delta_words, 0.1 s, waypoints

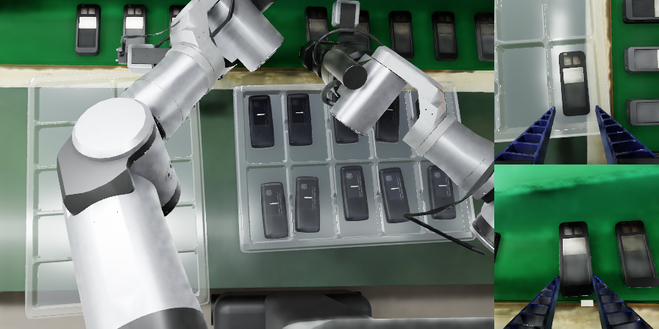R 196 827 401, -9 74 67, 99 11 2, 47. L -102 808 299, -47 88 -1, -2 0 100, 57. Camera 862, 6 98 19, 100 -6 0

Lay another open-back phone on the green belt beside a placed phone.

R right 3 down 5 away 2 tipaway 0 close 10 L left 2 down 1 ccw 1 tipleft 1 close 1
